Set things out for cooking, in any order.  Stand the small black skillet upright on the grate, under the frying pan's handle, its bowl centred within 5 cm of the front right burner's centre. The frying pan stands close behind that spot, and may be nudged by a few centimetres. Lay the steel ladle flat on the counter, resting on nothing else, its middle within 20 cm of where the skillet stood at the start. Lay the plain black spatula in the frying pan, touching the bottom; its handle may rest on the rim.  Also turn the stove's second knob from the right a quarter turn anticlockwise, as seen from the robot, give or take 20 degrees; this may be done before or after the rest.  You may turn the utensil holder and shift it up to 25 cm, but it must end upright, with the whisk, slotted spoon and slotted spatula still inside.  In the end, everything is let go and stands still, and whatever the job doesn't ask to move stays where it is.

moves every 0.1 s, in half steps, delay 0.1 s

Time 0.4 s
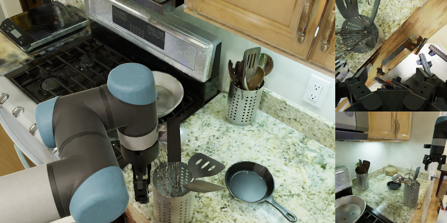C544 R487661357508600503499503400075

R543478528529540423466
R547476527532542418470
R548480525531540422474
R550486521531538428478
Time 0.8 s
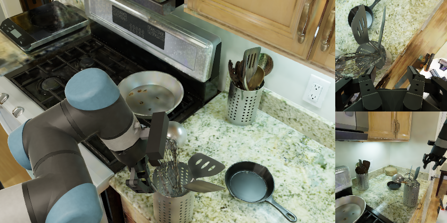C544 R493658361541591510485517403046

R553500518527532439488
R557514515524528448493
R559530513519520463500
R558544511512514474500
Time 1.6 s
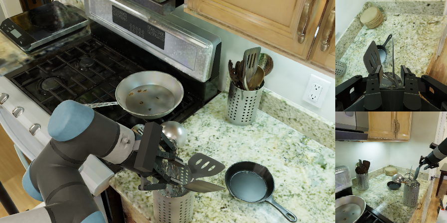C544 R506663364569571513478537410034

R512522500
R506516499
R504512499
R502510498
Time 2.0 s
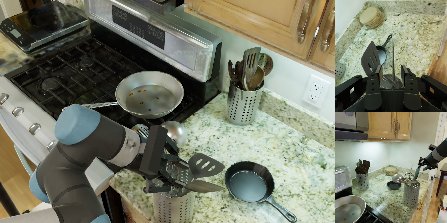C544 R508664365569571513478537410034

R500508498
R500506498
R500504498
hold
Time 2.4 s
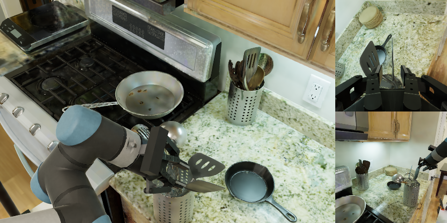C544 R508665364568572512478537410034

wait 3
R507508503
R515516504
R529530506
R541542506500502500500
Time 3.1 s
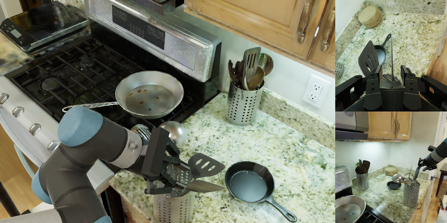C544 R509667365568572512478536409034

R548550507
R550552508502504498500
R544546507
R537540506
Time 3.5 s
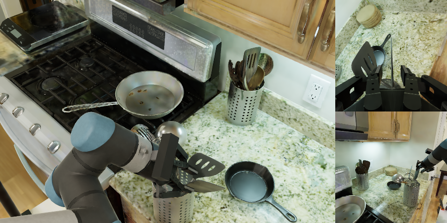C544 R514672365569572512477536410034

R527528504
R521520503
R512512502
R508506501
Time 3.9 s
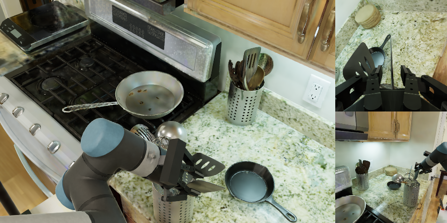C544 R518676366569571511477537410034

R504504501500500500466
R502502502500500500466
R502500502500500500466
hold
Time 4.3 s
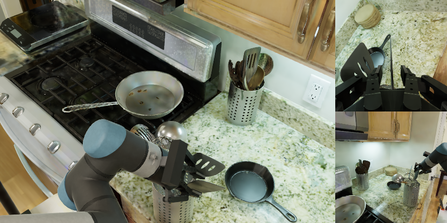C544 R518677366569572511477537410015

R502498502500500500478
R502498502500500500493
hold
hold
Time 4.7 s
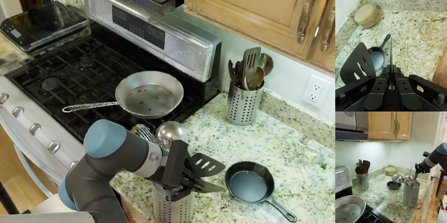C544 R518677366569572511476537410004

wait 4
R504486499
R508472499499500496496
R518442497499500494496
R525418494498500490496
R531392493496500488496
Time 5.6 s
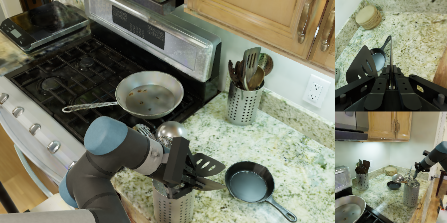C544 R520671366570570511477537410004

R533374493496500486496
R531356493495500483496
R529340493495500481496
R525328494494500477496
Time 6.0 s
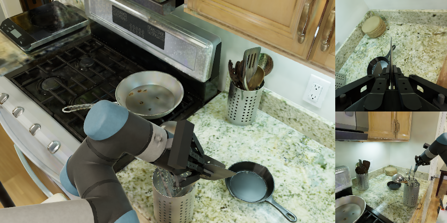C544 R524657366574567510479537409004

R521320495494502477496
R516320496494500477496
R512322496495500479496
R498330490494500485496
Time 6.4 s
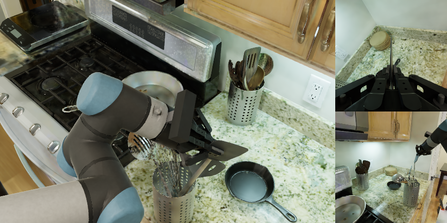C544 R527636365580560508483536408004

R488336486493500491496
R470336486495500505496
R454332489496500515496
R444348505504502524496
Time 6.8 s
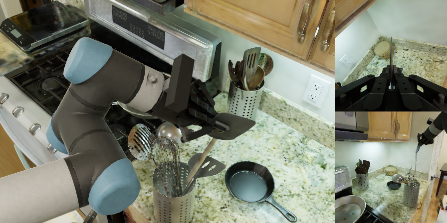C544 R525617364581559507483534408004

R441366521511504529496
R443402547521508531496
R448434569529510532496
R452482607537516533496
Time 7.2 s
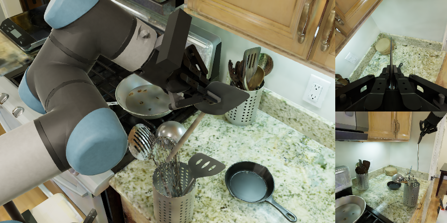C544 R519602367573567509477537410004

R454520637545520531496
R454560663549524531496
R453588679551526529496
R452612686551528527496
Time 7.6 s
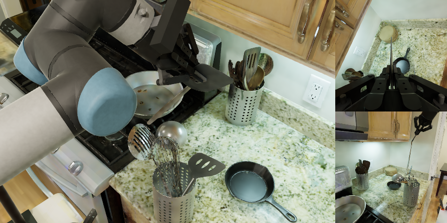C544 R514605384565574516464549421004

R452624688548528525496
R450636686548528523496
R449642684546528523496
R449646682546528521496
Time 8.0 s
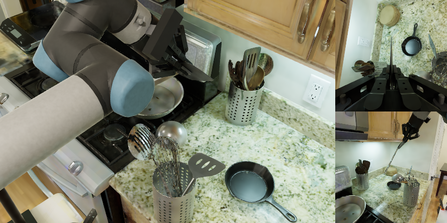C544 R508619406560576524450559437004

R449648680543528520496
R447650678541526518496
R447650678541526518496
R447650678539526516496
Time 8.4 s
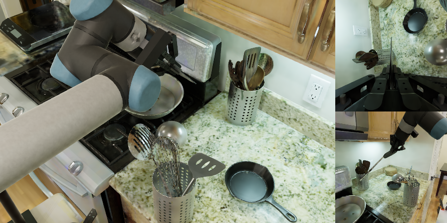C544 R502638431557576532438565457004

R447650678539528516496
R447650678539528516496
R449648680539528514496
R449646680539528514496
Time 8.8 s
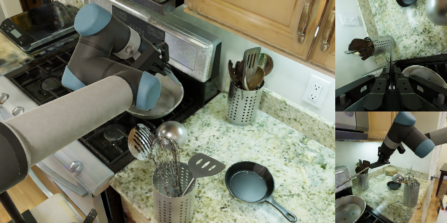C544 R496656452556574538429566476004

R449646678538528512496
R448650676538528512496
R450652674538526512496
R448660664538526510496
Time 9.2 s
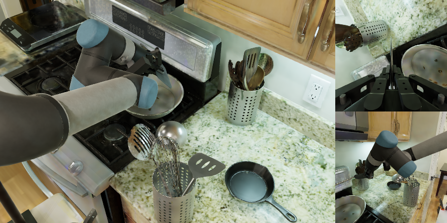C544 R490673473557570543424565495004

R449666656538524508496
R453666629535520505496
R457662604531518501496
R466646570524512500496
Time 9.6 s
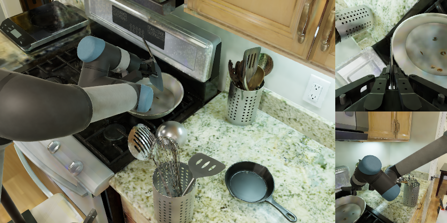C544 R486690489559566547423563509004

R474630542518508499496
R483606523512504498496
R490586512506502499496
R495562505
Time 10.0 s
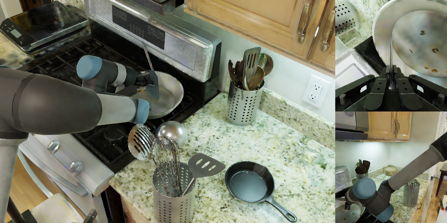C544 R483706494561562549423562516004

R496544503
R498528500
R498516500
R500510500
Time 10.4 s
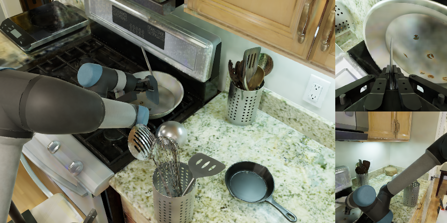C544 R483710494561562549423562517004

R500506500
R500504500
hold
hold
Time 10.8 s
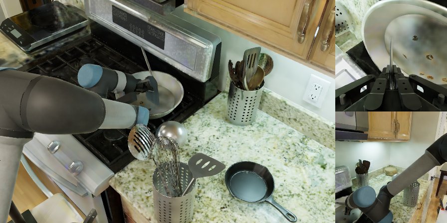C544 R483710494561562549423562517004

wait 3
R500508500
R498518500
R498530500
R498542500
R498542500
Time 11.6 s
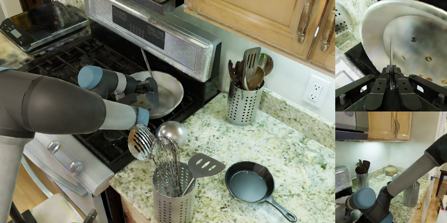C544 R482713494561562549423562517004

R498540500
R498532500
R498522500
R498514500
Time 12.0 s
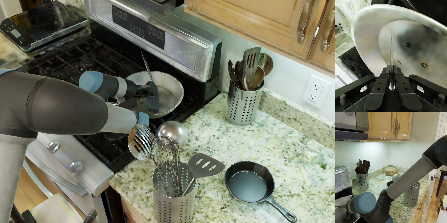C544 R482718494561562549423562517004

R498508500
R498504500
hold
hold
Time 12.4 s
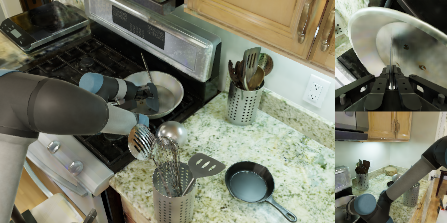C544 R482718494561562549423562517004

hold
R500500500500500500530
R500500500500500500530
R500500500500500500530
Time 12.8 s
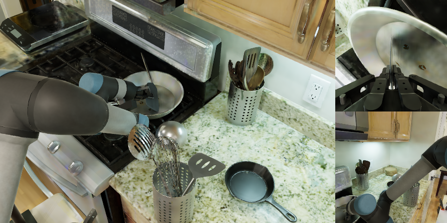C544 R482718494561562549423562517009

R500500500500500500530
R500500500500500500521
R500500500500500500506
hold
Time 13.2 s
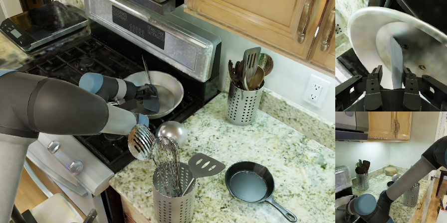C544 R482718494561562550423562517034

hold
hold
R489492494
R478486487
R464468479
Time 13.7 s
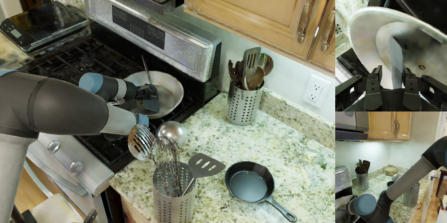C544 R481718494561562549423562517034

R455452472
R457422472
R462400474
R482386474496498503500
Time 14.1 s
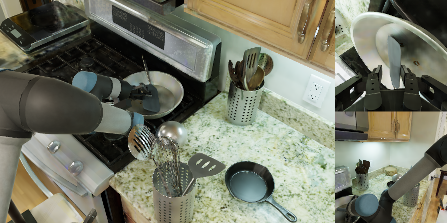C544 R476711491561562549423562516034

R500378476490496504500
R532384473479490507500
R560394469467484511500
R594418453455476513495
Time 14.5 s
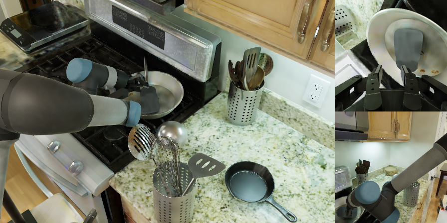C544 R477700488558566547422561511034

R620436439450470516495
R644464413448464516494
R661484390450458516490
R668494369454452515500
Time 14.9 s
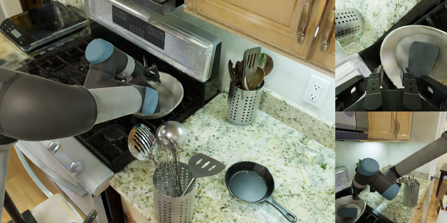C544 R491695481548579538418556488029

R672500354460450514500
R668490341464448514500
R662480333468448515500
R655470326474448514500
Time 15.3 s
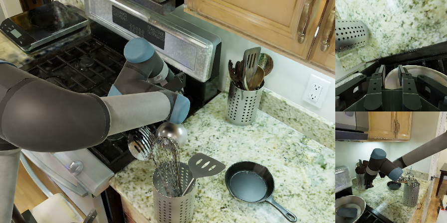C544 R512695464535588532420547461024

R650466321478448514500
R643470314483448511500
R636474309487448508500
R630486304493448505500
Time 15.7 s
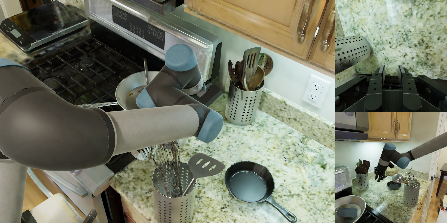C544 R532692440522593530430537439024

R623494299496448503500
R616508296500448500500
R610518293502450500500
R600536292505450495500
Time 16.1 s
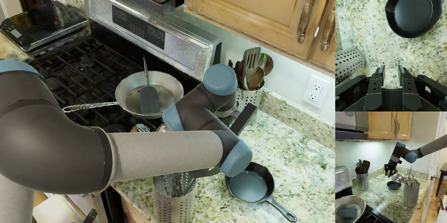C544 R546693416514593533445536424024

R592552294507450493500
R571572303510454488500
R556588311510456484500
R536596343509462482500
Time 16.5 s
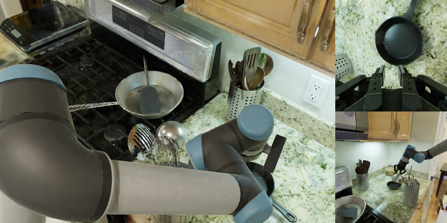C544 R556702393511592539462540416024

R522600369509468482500
R513596413508476487500
R508592448506484489500
R505578479503490493500
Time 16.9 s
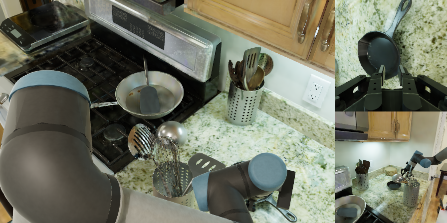C544 R558713381512589543475545414024

R506566497501496496500
R505550505
R503536506
R501524506
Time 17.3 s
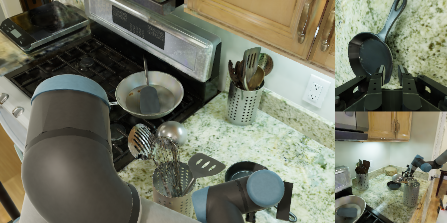C544 R559720381512589544476545414024

R498514502
R498508500
R498504500
hold
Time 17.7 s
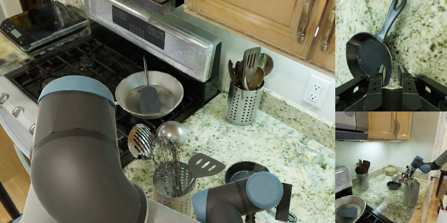C544 R559721381512589544476545414024

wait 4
R501512506500494500500
R500524514500490500500
R504544524500490500500
R507558531500492500500
R507558533
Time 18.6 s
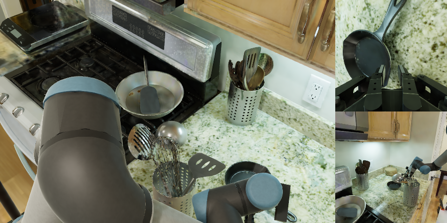C544 R559725383511589544479545413024

R509554531
R508542523
R507530517
R506518511
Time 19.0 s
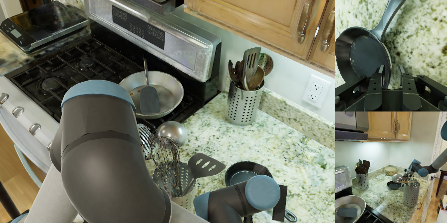C544 R559732387510589544480545413024

R505508507
R505504505502500500476
R505500503502500500476
R504500501502500500476
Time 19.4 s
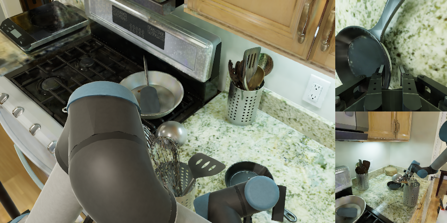C544 R559733387510589544480545413024

R504498501
R502498500500500500487
R500500498500500500492
R500500498500500500493
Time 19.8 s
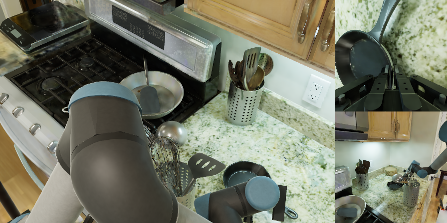C544 R560732388510589545480546413008

R500500498500500500493
R500494498506500499493
R500488500514500498493
R500474500523500494493
R502460502531500493493
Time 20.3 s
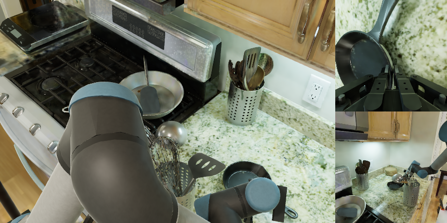C544 R560732388510588547480548415008

R502434502529500491493
R502410502523500492493
R503378520515496494492
R500356536510494496492
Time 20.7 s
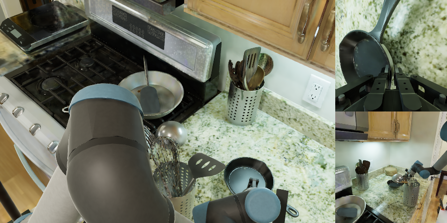C544 R560723388512581557481558421008

R490334564506488497492
R479320588504486497492
R456316608502484498492
R433318620502484498492
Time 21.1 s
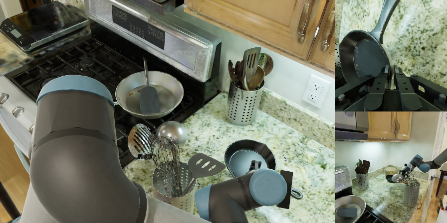C544 R557705397509581558485559421008

R406330624502484498492
R383340623502486498492
R362356618502488498492
R346366615502490498492
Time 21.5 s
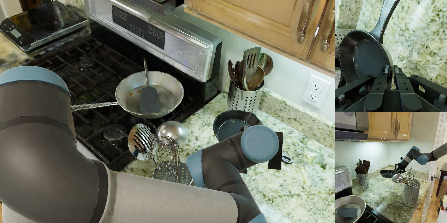C544 R545687411505581559490559420008

R332380607502492498492
R322390602501492496492
R310404596502494498492
R303416589502494498492
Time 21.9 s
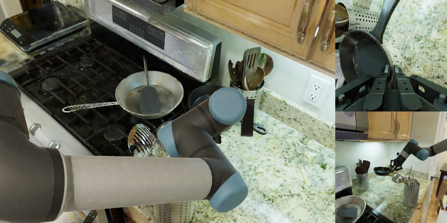C544 R524675424504581559493559420008

R296432582502494498492
R289446575502494498492
R285464563502494498492
R280478556
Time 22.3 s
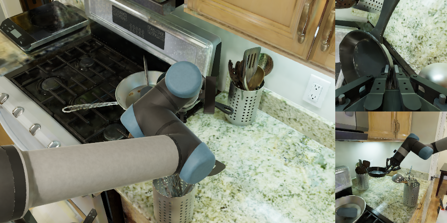C544 R503669432503581559494559419008

R278496542502494498492
R276512532
R280532514
R284550501502496498492
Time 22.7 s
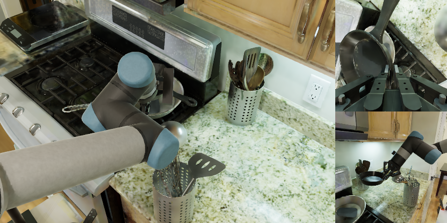C544 R477670437502581559496559419008

R299572482
R311590466502494498492
R341608454504494497492
R368620443504492497492
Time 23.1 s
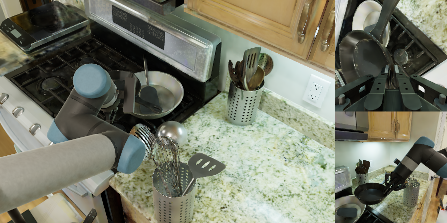C544 R451682434501581558498558419008

R407634437504490497492
R439644434502488500492
R469640442502486500492
R491632453502486500492
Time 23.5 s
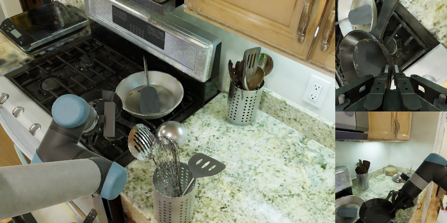C544 R442699427498581559502559419008

R504612475502488500492
R510594496502490500492
R510576523502494500492
R507564543
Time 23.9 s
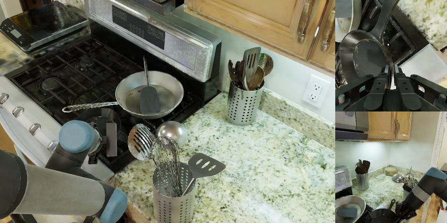C544 R443711425496581559505559419008

R505550548
R504540550
R502526540
R501516532
